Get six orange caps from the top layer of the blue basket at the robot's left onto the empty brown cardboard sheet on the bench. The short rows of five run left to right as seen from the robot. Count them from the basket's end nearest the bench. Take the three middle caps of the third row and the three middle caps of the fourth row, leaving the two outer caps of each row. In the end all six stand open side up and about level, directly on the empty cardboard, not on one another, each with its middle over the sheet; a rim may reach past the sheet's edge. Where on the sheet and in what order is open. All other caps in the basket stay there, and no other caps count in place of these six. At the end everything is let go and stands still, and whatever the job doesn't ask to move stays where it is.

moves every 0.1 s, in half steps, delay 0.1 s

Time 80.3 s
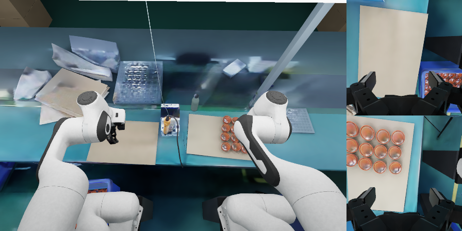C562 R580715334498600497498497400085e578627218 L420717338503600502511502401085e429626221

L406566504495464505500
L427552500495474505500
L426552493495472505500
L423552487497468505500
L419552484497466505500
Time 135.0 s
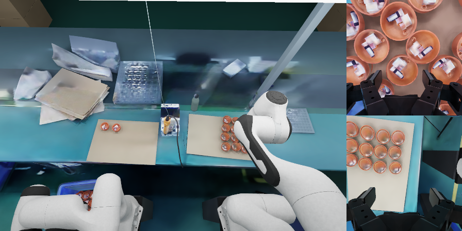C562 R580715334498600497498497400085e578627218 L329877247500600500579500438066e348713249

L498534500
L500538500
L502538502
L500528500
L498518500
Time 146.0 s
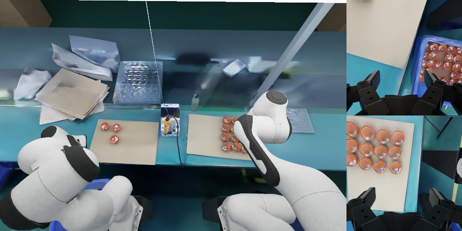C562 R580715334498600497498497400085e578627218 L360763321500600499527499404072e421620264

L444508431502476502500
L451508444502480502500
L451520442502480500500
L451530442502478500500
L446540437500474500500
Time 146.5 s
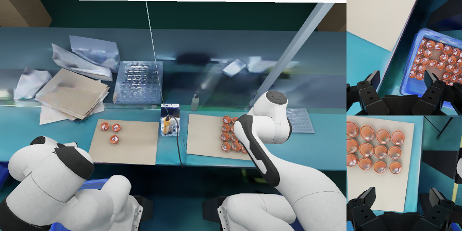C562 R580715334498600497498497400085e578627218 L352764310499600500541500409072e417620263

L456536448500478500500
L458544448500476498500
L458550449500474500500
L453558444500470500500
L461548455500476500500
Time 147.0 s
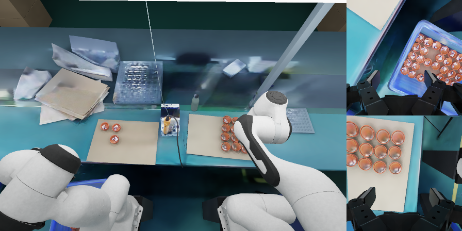C562 R580715334498600497498497400085e578627218 L345772299499600500556500417072e408622264

L463556455502476498500
L463560455502474498500
L459568451502470500500
L464558461500476500500
L468564460500476500500
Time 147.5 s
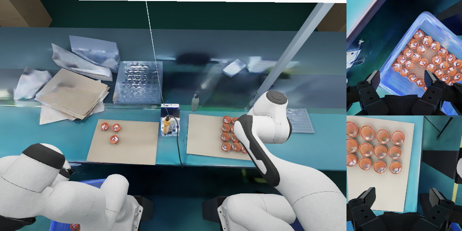C562 R580715334498600497498497400085e578627218 L341783289499600500569500428072e396626266

L470570460500474500500
L469576456502472500500
L473564466502476500500
L474570463502474500500e425552511
L476574461502472500500e422558507
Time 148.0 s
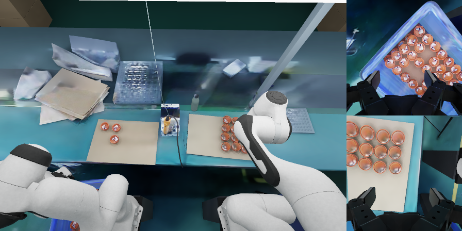C562 R580715334498600497498497400085e578627218 L339795281500600500579500439072e383634267

L480582456502470500500
L481568464502478500500
L482572460502478500500
L484576460502474500500
L486582458502470502500
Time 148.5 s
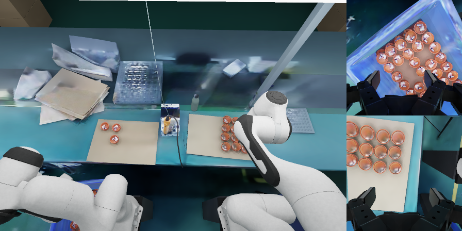C562 R580715334498600497498497400085e578627218 L339808272500600499588499452072e371644267

L487568469502474502500
L490574471504474501500
L492578473504472501500
L491584467504470501500
L490570473502474502500
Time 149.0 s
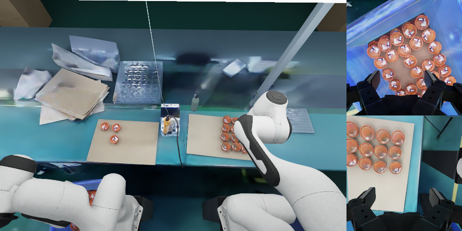C562 R580715334498600497498497400085e578627218 L341820265500600499594500466072e361656264

L490576473502474502500
L492580475502474502500
L492588473504472501500
L491574479504476501500
L491580477502476502500
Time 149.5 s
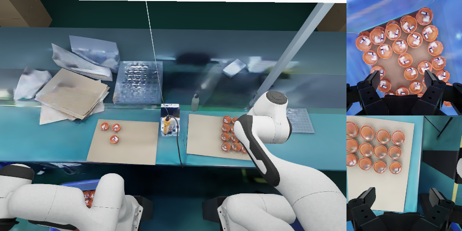C562 R580715334498600497498497400085e578627218 L343834258501600499598499478072e353669259

L489586479503474504500
L487594480503472504500
L486578486503476504500
L484584488503478504500
L482590490503478504500
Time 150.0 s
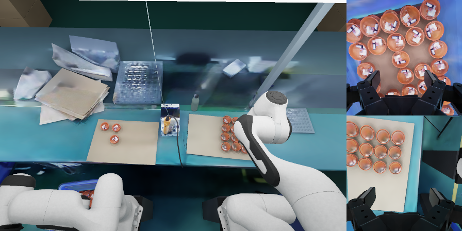C562 R580715334498600497498497400085e578627218 L345848253501600499599499489072e348684254

L480598491503478504500
L479582495503480504500
L479582497503486504500
L478578499503488504500
L474572502503490504500
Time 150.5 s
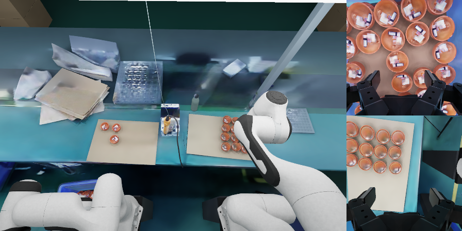C562 R580715334498600497498497400085e578627218 L347862251502600499600498496072e347699251

L474566502503492506500
L474556502503492504500
L474540502503492504500e503540493
L474532502503492504500
L472526502503494504500
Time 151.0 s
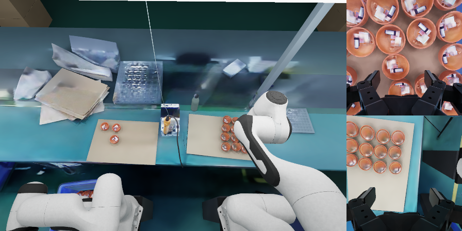C562 R580715334498600497498497400085e578627218 L347871251501600499600499498072e347708251

L474524502
L474524504
L476526503
L476526503
L476524503
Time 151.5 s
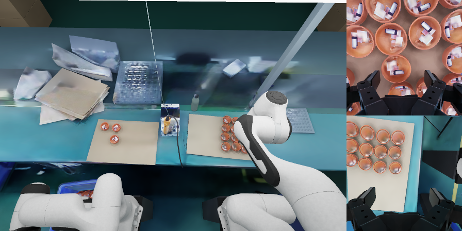C562 R580715334498600497498497400085e578627218 L346875251501600499600499498072e347712250

L476518503
L476512503
L476506503
L476504503
L479502505
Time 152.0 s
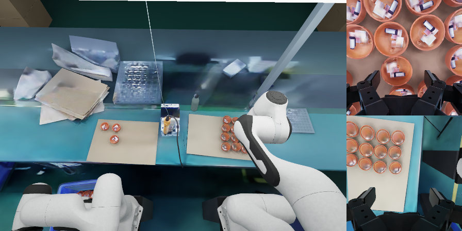C562 R580715334498600497498497400085e578627218 L345876251500600499600500499072e348714250

L486502504
L495502505
L501500504
L505500503
L505500503
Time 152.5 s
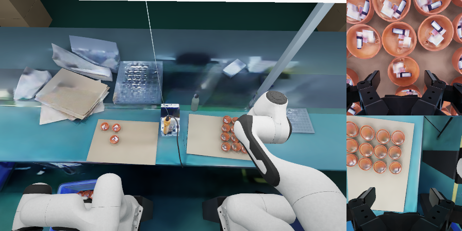C562 R580715334498600497498497400085e578627218 L343877251500600500600500499072e348714250

hold
hold
hold
hold
hold
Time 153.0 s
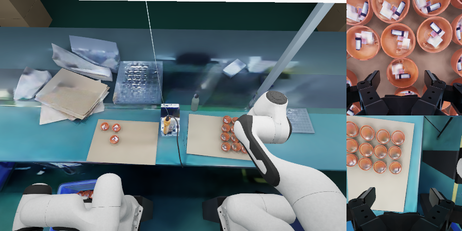C562 R580715334498600497498497400085e578627218 L343877251500600500600500500072e348714250

L498506500
L496514501
L496524501
L496534501
L498538500
L498538500
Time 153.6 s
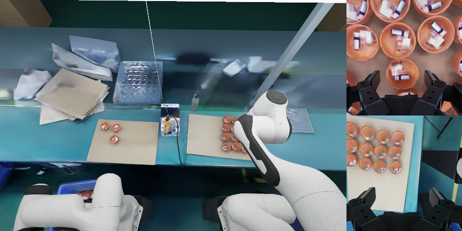C562 R580715334498600497498497400085e578627218 L343880251500600500600500500072e348716250

L498528500
L496518499
L494510499
L492506499
L494504499
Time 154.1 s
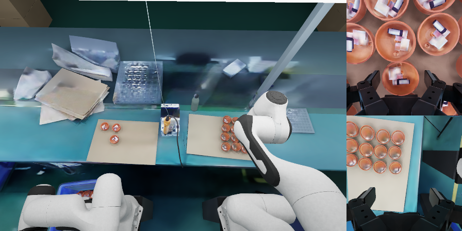C562 R580715334498600497498497400085e578627218 L344883251500600500600500500072e349719250

L494504499
L496504501498502500460
L498504500498502500460
L500504500498502500460
L502502500498502500460
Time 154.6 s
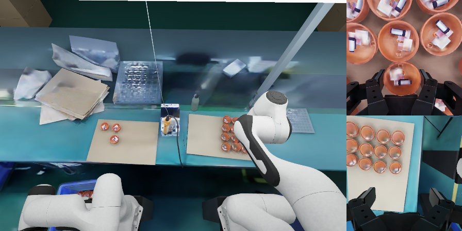C562 R580715334498600497498497400085e578627218 L343883251500600500600500500051e349720250

L502484500498502500460
L502464500498502500460
L500424500498502500460
L500384502
L501340506500508500490
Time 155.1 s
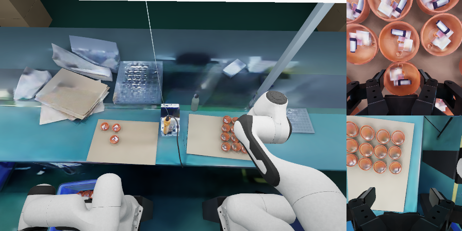C562 R580715334498600497498497400085e578627218 L342881251499600500600501500051e349716250

L505358505500508498490
L507340509499512496490
L507330517499516496490
L506318525499520496490
L511352523499516496490
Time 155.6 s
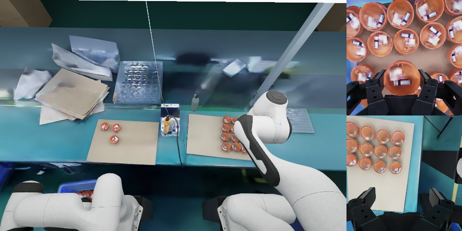C562 R580715334498600497498497400085e578627218 L339858253497600501600503493051e347696252

L507348531497518494490
L502346538497520494490
L491338550497524496490
L484328559497528496490
L496364541497520496490
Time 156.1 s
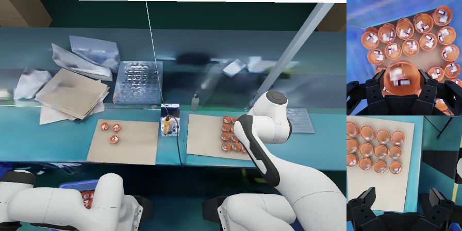C562 R580715334498600497498497400085e578627218 L333836262498600501598502481051e352673258

L498364543497522496490
L498364545497522496490
L498354553498526498490
L497342565496530499490
L504332572496532499490
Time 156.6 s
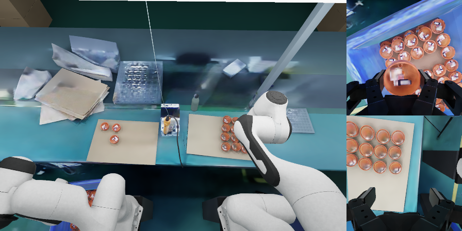C562 R580715334498600497498497400085e578627218 L327815274499600501594501467051e365652265

L513330573496532499490
L527332575498532500490
L537338571498532500490
L551348573498532500490
L560356578498532500490
